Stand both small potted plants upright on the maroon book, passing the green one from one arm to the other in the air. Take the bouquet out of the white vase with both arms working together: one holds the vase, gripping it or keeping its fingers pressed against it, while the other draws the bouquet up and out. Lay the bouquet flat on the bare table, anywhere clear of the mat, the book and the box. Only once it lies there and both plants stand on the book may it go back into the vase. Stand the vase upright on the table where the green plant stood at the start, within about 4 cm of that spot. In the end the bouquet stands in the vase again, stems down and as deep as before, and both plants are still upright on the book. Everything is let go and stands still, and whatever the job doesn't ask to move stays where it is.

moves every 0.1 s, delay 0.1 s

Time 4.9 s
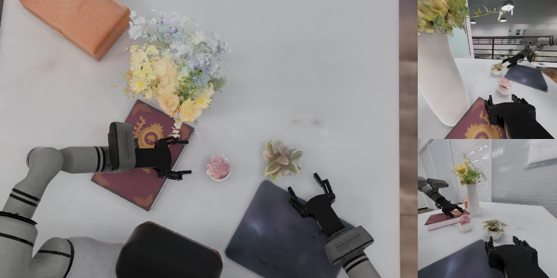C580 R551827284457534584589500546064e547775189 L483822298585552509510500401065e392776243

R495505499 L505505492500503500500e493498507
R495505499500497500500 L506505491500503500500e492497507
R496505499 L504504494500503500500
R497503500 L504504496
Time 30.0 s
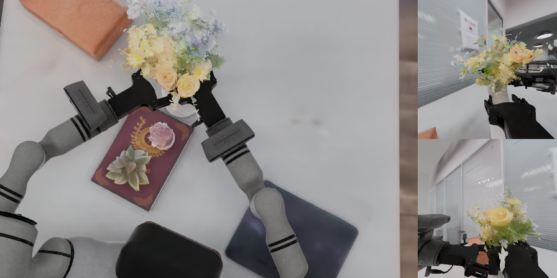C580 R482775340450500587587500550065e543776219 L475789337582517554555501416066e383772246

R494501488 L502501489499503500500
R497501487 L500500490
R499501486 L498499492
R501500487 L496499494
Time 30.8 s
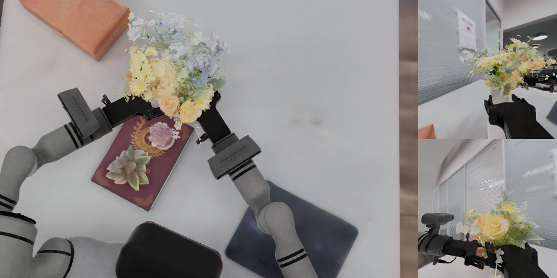C580 R484775331448500585585500552064e549776213 L473788332584518551552500415065e381770242

R509499487 L491498496
R509499489 L492499496
R507499491 L492500497
R503499495 L495500499
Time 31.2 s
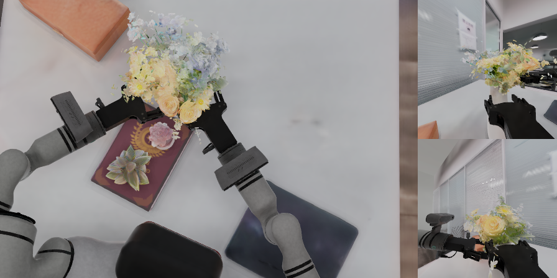C580 R487774327448500585585500552064e551775208 L470788330584518551552500415065e380769240

R502500495 L496499499
R503499494 L496499498
R504499494 L496500499
R503499495 L496500499
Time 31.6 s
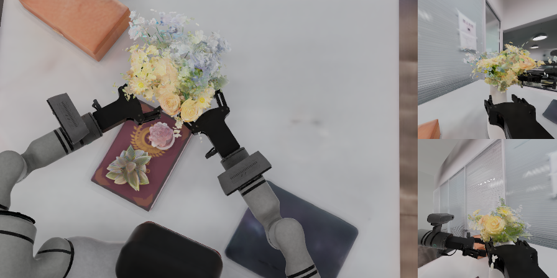C580 R489774324448500585585500552064e553774205 L468788329584518551552500415065e380769238

R503499495 L495499499
R503499495 L496499499
R501500497 L498500499
hold
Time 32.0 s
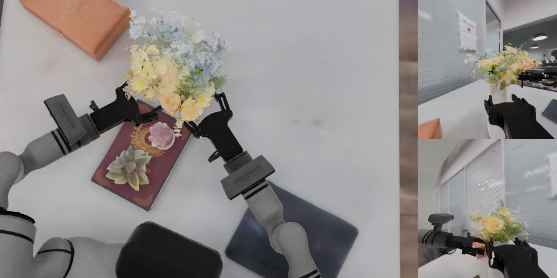C580 R490773323448500585585500552064e554774204 L467787329584518551552500415065e379768237

hold
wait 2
R496501507499500499500e503498511 L506501504
R492501515e501498519 L512502508
R490500520 L516503510
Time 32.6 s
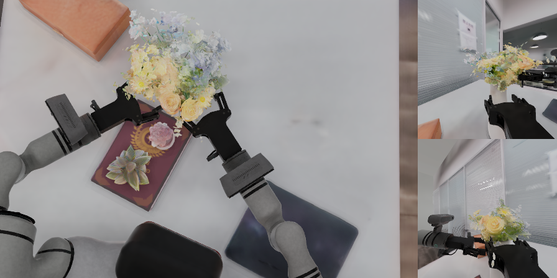C580 R489774324448501585585501552064e554774206 L469788329584518551552500415065e380769238

R489500521 L516503510
R490499519 L515503509
R490499517 L514503509
R491499515 L512502508
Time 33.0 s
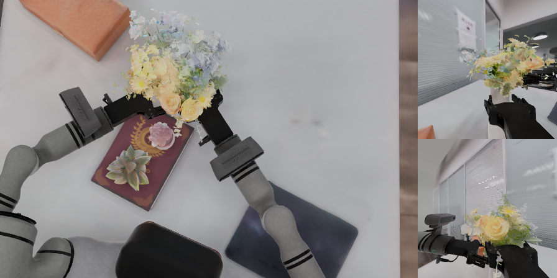C580 R485774332448501585585500552064e552774214 L475789333584518551552500415065e381771244

R493498512 L509502506
R494498510 L507502505
R497499506 L504502503
R498500505 L502501501
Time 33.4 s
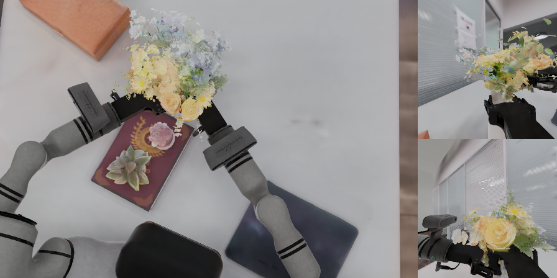C580 R482774336448501585585500552064e550774219 L478789335584518551552500414065e383772247

R498500506
R496500506
R496499507
R497500507
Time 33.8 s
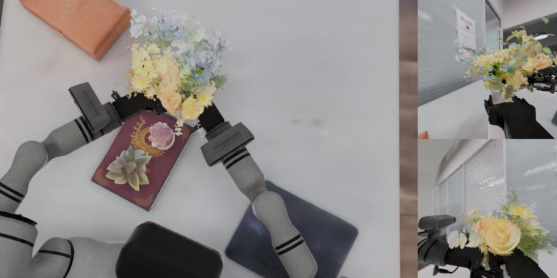C580 R481774338448501585585500552064e549774221 L478789335584518551552500415065e383772247

R498499505
R499500502
hold
hold
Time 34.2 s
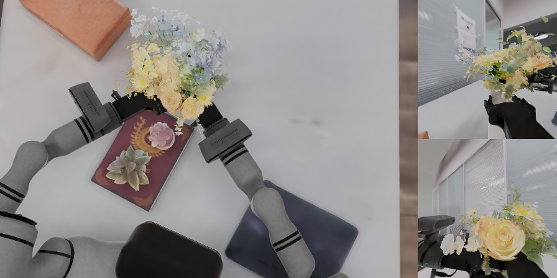C580 R480774339448501585585500552064e548774222 L478789335584518551552500415065e383772247

hold
R500500501500501500460 L499501500500500500490
R500500501500501500460 L499501500500500500490
R499499500500500500460 L500500500500500500491
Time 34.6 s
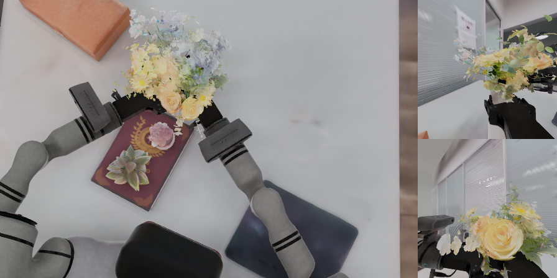C580 R480774340448501586586500552052e548774222 L478789335584517551552500415065e383772247

R499499500500500500460
R500499500500500500460
hold
hold
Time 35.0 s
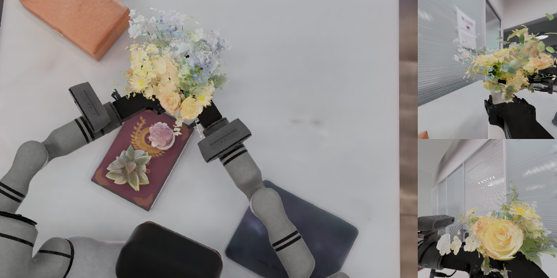C580 R480774340448501586586500552052e550771224 L478789335584518551552500415065e383772247

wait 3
R500490500
R500480500
R500469500
R501466500
R501457500
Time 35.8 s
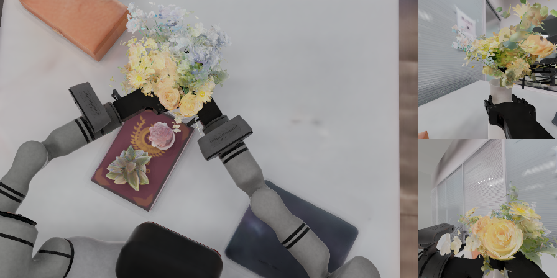C580 R480765339449501586586501551053e558763230 L478789335584518551552500415065e383772247

R501451501
R502447502
R502448502
R502448501
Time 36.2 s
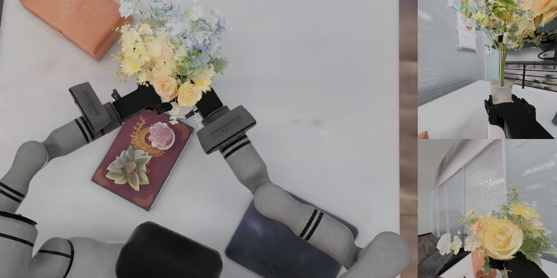C580 R479746339448501585585501552053e567742241 L478789335584518551552500415065e383772247

R502447501
R502446501
R502447501
R502446501
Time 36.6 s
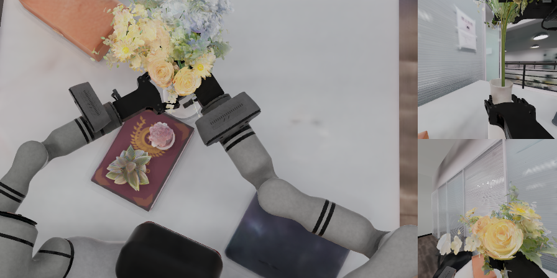C580 R480725339448502585585501552053e570720245 L478789335584518551552500415065e383772247

R502446501
R501466501
R502487502
R502500501
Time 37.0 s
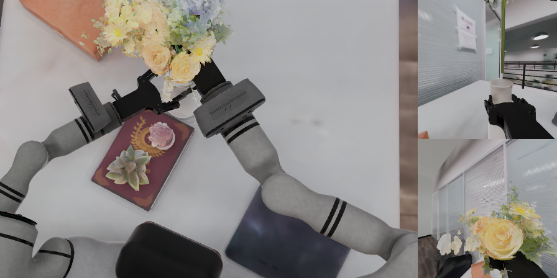C580 R480709339448501585585500552053e569704244 L478789335584518551552500415065e383772247

R501498501
R501498501
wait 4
L499500500500500500514
hold
R507503501497502503490
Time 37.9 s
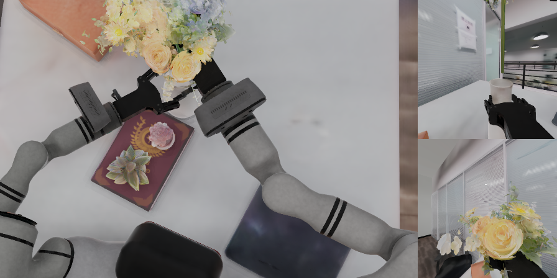C580 R480709339448501586586500552053e569703244 L478789335584518551552500415065e383772247

R514506501494504505490 L500500500
R524511501490506507490
R530513501488508509490
R534514502487509510490
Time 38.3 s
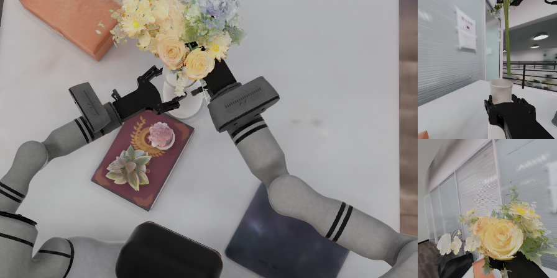C580 R487712340454506588588513545053e571702241 L478789335584518551552500415065e383772247

R533516501487509511490
R532517502487509510490
R532519502488509509490
R531519502489509509490
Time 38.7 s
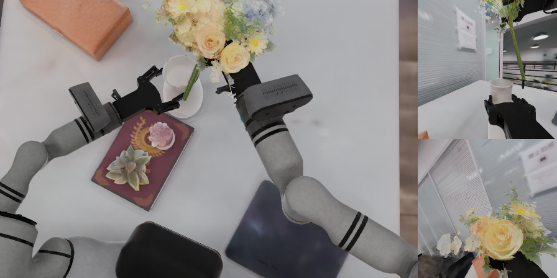C580 R500719341463517592589534530053e574699236 L478789335584518551552500415065e383772247

R531521502489509509490
R531522503490509509490 L496500498
R531523503491509509490 L492500495
R529525502491508508490 L487499494
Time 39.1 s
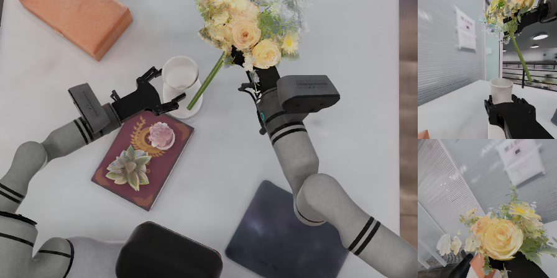C580 R512727342472526593586549512053e576698232 L477790335584518551552500415065e383772246

R528526502491508507490 L486498491
R527525503492508507490 L486497491499501501500
R527526503492508508490 L487495492498501503500
R526528502492508508490 L491492496497502505500
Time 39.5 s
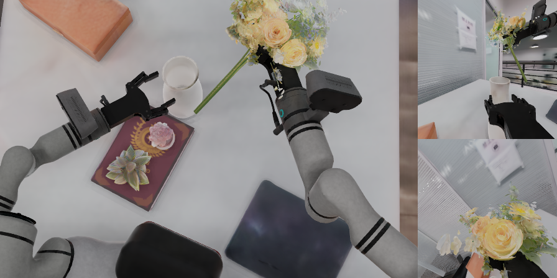C580 R524736343480534592581559496053e577700230 L472789331584519551552500414065e380769243

R524528502493508507490 L494492499497503506500
R523528502494508506490 L498489500497504507500e475478524
R524529502494508506490 L500488501497504508500
R524530502494508506490 L501487502498504509500
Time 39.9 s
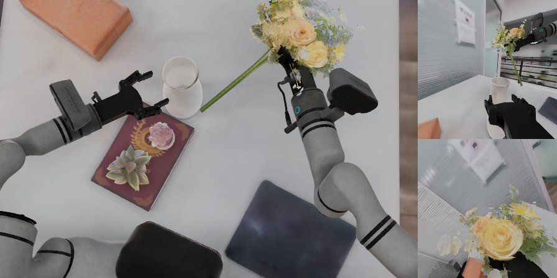C580 R534747344487540591573566481053e579704230 L469785331584529546549497413065e370761249

R522530502494507506490 L501488501497504509500
R521531502494507506490 L501487501497504509500
R521531502494507506490 L501487502498504509500
R520531502495507505490 L503488501498504509500
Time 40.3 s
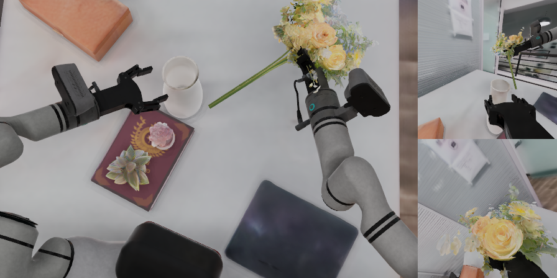C580 R546760345494547588563570467053e580710230 L469780332581543540546496411065e364749264

R520530502495507505490 L505489500497504509500
R520531502495507505490 L506488500498504509500
R520531502496507505490 L507488500498503509500
R518532502496507505490 L509489500498502509500
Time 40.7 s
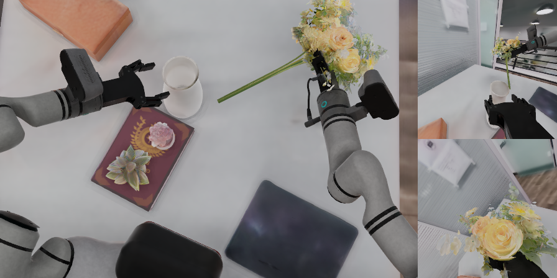C580 R554770347499552586556572458053e579714231 L471777332577553535544496410065e363741275

R518532502495507505490 L510489500498502510500
R518531503496507505490 L511490499499502510500
R518531503496507505490 L511491499499501510500
R518532502495507505490 L512492499499501509500
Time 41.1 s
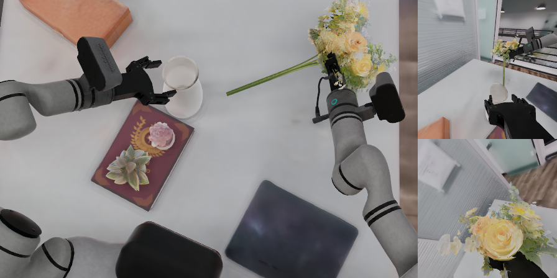C580 R564784348505557582544572447053e578721234 L475773332568566531543498410065e370730290

R517531502496506505490 L514492500499501509500
R517530503496506505490 L515493499499500510500
R517531502496507505490 L516492498499500510500
R517529503496507505490 L516491499500500509500
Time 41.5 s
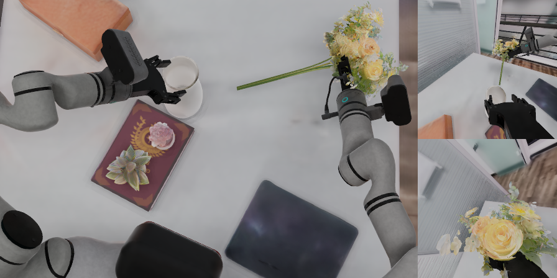C580 R573796349510562578533572439053e576725237 L480771332558576530544501410065e381722301

R515530503496506506490 L516491498499500509500
R515530503496506506490 L516492497499501509500
R513529504497506505490 L516492497499501509500
R505518503498504503490 L511495497499500505500
